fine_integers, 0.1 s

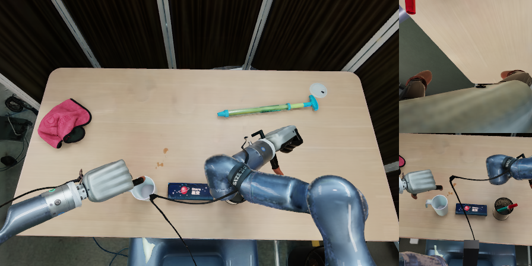R 411 -263 211, -38 -40 -83, 88 -43 -20, 95, tips -7 73 138, -10 155 142, -20 84 86, -32 86 70, -46 89 58. L 314 204 215, 0 0 -100, 42 -91 0, 96, tips 4 71 137, 15 152 141, 21 81 89, 33 83 70, 50 84 62. Camera 217 -14 892, 36 2 -93, 5 -100 0
41124,-26343,21138,24014,16057,-8545,9489,-739,7336,13824,-999,15489,14237,-1955,8417,8631,-3223,8591,7047,-4641,8881,5797,31364,20424,21455,30629,6796,-11,9582,384,7058,13673,1490,15237,14070,2141,8102,8928,3322,8332,6965,5008,8369,6236

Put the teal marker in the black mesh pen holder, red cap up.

41671,-27062,21338,24012,16062,-8518,10100,-739,7352,13816,-1003,15474,14240,-1955,8417,8631,-3223,8591,7047,-4642,8880,5801,31352,20405,21454,30632,6805,-10,10084,381,7112,13651,1498,15174,14081,2141,8102,8928,3322,8332,6965,5009,8369,6237
